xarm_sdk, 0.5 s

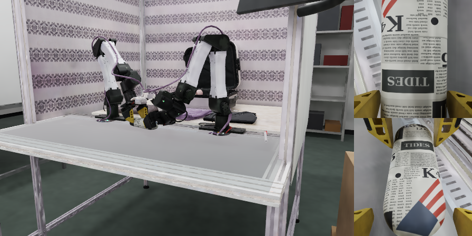R -134 -31 31, 27 83 -49, 95 -32 -1, 74. L -99 76 34, -13 -43 -89, -95 30 -1, 60. Camera -1213 -687 312, 88 44 -20, 45 -89 0
right.set_servo_cartesian([-134.1, -31.3, 31.1, -178.8, -60.7, 70.5])
right.set_gripper_position(675)
left.set_servo_cartesian([-99.2, 75.9, 34.2, -179.7, -26.9, -107.4])
left.set_gripper_position(550)

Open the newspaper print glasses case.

right.set_servo_cartesian([-131.8, -21.6, 13.9, -180.5, -59.4, 72.7])
right.set_gripper_position(667)
left.set_servo_cartesian([-99.3, 76.0, 34.2, -179.7, -26.8, -107.4])
left.set_gripper_position(496)
